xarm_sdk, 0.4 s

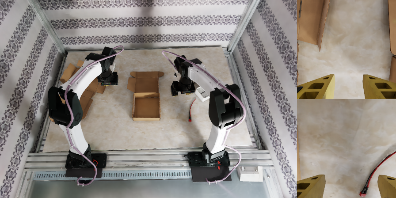R 328 -189 99, 5 3 -100, 14 -99 -2, 58. L 379 190 136, 20 2 -98, -1 -100 -2, 30. Camera -169 -28 936, 49 2 -87, -1 -100 -2
right.set_servo_cartesian([328.1, -189.5, 98.9, -178.6, -3.0, 8.2])
right.set_gripper_position(529)
left.set_servo_cartesian([379.3, 190.2, 136.3, -178.9, -11.7, -0.7])
left.set_gripper_position(272)

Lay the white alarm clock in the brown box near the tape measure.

right.set_servo_cartesian([341.7, -240.9, 118.4, -174.6, -2.2, 18.2])
right.set_gripper_position(629)
left.set_servo_cartesian([382.3, 189.3, 135.9, -179.2, -12.5, -0.2])
left.set_gripper_position(274)
